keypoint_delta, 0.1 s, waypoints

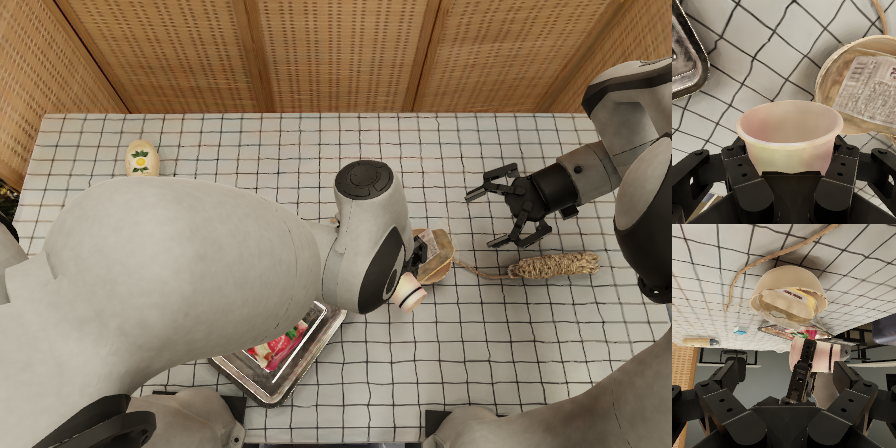R 261 713 299, -85 45 -28, 32 2 -95, 85. L 114 762 195, 24 96 -14, 80 -11 59, 59. Camera 866, 1 93 38, 100 -1 0

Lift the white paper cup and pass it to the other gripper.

R500500500499501504502502495 L449479546531477492553487484
